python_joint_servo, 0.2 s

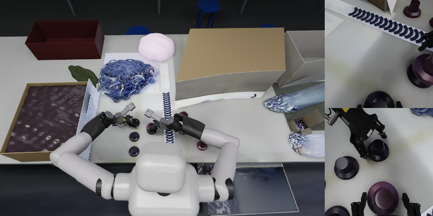R joints 58 28 -82 -95 67 46 -7, 433 81 82, 29 53 -80, 88 -48 0, 70. L joints -59 60 87 -85 -53 21 -27, 484 214 39, 35 -50 -79, -82 -57 0, 70. Camera -87 19 1252, 49 -1 -87, 2 -100 2
right.servo_j([1.018, 0.492, -1.439, -1.652, 1.166, 0.806, -0.123])
right.gripper.move(0.070)
left.servo_j([-1.023, 1.051, 1.521, -1.489, -0.920, 0.374, -0.473])
left.gripper.move(0.070)

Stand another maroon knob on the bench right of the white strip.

right.servo_j([1.018, 0.490, -1.441, -1.650, 1.158, 0.803, -0.112])
right.gripper.move(0.030)
